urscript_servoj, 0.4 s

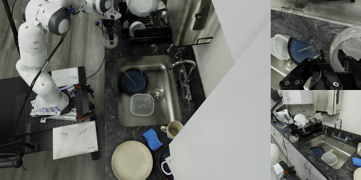R joints 33 23 13 -108 -23 107 53, 419 329 84, -5 -45 -89, -7 89 -45, 35. Camera 394 -605 1152, 10 44 -89, 98 -20 1
servoj([0.5833, 0.4018, 0.2328, -1.8829, -0.3932, 1.8651, 0.9290])
rq_move(153)

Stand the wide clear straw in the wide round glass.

servoj([0.5697, 0.3231, 0.2342, -1.8745, -0.3568, 1.7948, 0.8957])
rq_move(154)
